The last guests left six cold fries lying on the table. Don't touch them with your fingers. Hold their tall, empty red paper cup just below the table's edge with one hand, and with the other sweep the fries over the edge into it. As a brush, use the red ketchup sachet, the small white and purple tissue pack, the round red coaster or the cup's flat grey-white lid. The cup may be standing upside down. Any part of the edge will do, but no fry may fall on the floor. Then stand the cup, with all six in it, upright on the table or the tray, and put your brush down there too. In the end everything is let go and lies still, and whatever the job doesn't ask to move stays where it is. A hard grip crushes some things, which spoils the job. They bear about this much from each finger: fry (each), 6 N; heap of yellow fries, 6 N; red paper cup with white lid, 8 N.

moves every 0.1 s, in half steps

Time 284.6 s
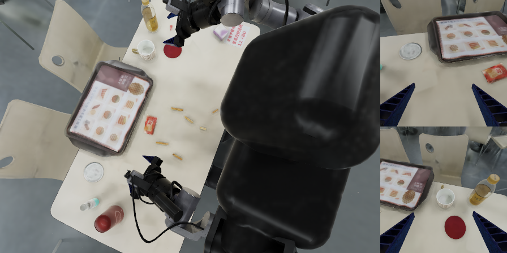C580 R477675376420559511512497599104e594646359 L448704246430556544552499585103e555662186

R522512510499508498500 L492494473499504498500
R544526520496514495500 L484488444499506498500
R553532522495516493500 L477482427496506500500
R535520515498512495500 L486488454e472472436
R535520515498512496495 L486488454497504499500e472466436
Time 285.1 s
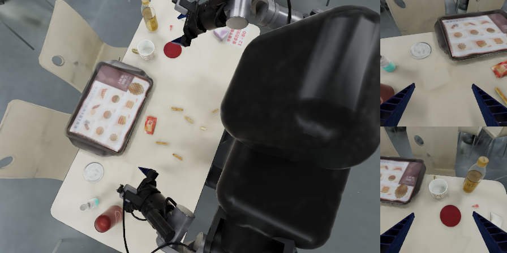C580 R486680381424563518522499597103e600646355 L445701234433558547556498583103e548655170

R546524519496514495495 L486488443497508499500
R553532522495516493500 L479486426496508500500
R535520515498512496500 L487492451497504499500
R535520515497512497500 L485492450496504500494
R546524519496514495500 L485488441497508497494
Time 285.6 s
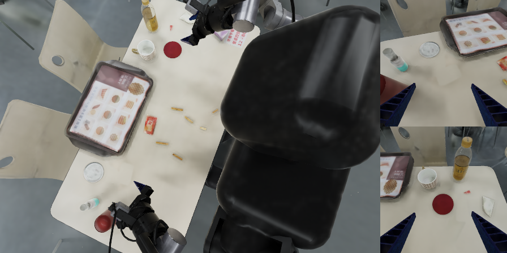C580 R497686385430566525534501594099e606647349 L441697221437559550562499579100e541643155

R554532524495516493500 L479488426495506498500
R536522517498512496500 L487494449
R537522519498512496494 L487494449497504497500
R546526521496516495494 L484488439497508497500
R555532526495518493500 L478488425495506498500
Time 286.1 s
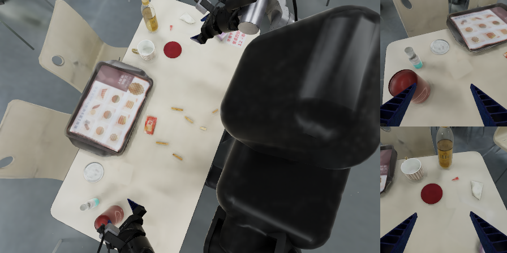C580 R508693391436570532546502589094e611647344 L437693206441561553567499575098e533625144

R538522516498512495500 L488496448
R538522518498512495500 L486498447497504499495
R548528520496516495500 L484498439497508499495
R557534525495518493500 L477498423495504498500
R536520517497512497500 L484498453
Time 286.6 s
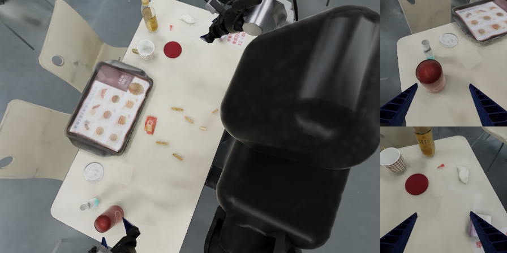C580 R519699395443574537556502583094e614647340 L433693191445564554570500571094e531623143

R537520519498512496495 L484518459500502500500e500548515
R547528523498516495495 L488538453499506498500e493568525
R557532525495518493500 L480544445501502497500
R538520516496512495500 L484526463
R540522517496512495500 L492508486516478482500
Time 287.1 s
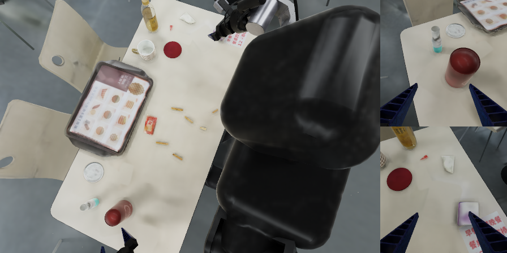C580 R530705400451577541566502575089e616647337 L430700181448565556570495571094e529636149

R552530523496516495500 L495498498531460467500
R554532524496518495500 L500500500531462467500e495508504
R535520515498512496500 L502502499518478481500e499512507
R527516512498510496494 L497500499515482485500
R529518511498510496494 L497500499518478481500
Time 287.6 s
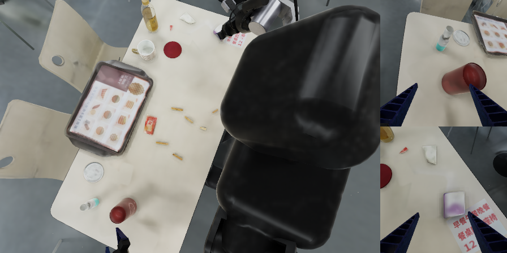C580 R539711405459580544574501567085e617647335 L430700181448565556544464582094e528637149

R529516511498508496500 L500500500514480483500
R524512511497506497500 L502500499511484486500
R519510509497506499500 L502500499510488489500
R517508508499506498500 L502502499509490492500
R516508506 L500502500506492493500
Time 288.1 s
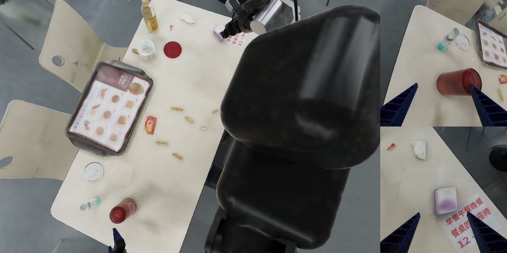C580 R543713407462581545577501564084e617647334 L430700181448564556529452583094e528636149

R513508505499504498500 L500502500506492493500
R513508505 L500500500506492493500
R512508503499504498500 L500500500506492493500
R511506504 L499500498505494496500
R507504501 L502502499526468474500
